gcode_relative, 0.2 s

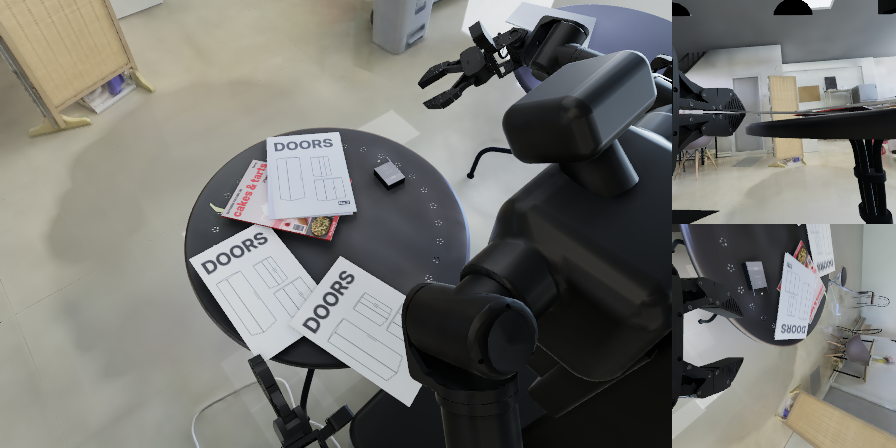R 534 -353 137, 52 60 -61, 81 -56 14, 63. L 291 391 19, 98 -16 7, 9 8 -99, 1. Camera -59 484 981, 43 -38 -82, -66 -75 0

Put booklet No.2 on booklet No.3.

T1 G91 G1 X0.0 Y0.0 Z0.0 A0.0 B0.0 C0.0 S63.0
T2 G91 G1 X-0.1 Y-0.5 Z21.4 A5.4 B-5.4 C0.0 S0.0
